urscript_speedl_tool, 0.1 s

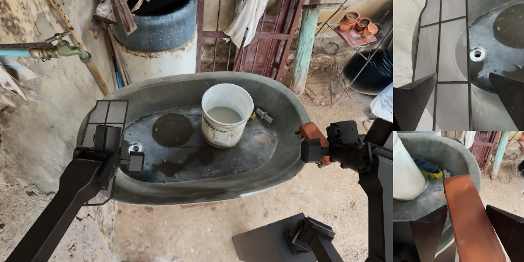R 378 580 289, -7 71 70, 99 0 11, 57. L -265 623 256, -25 82 52, 96 29 2, 86. Camera 767, 0 87 49, 100 0 0

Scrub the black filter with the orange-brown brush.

speedl(in_tool([-0.016, -0.163, -0.080, 0.17, -0.02, -0.26]), a=5) # right
rq_move(207) # right
speedl(in_tool([-0.001, -0.013, -0.005, 0.16, 0.20, 0.24]), a=5) # left
rq_move(4) # left
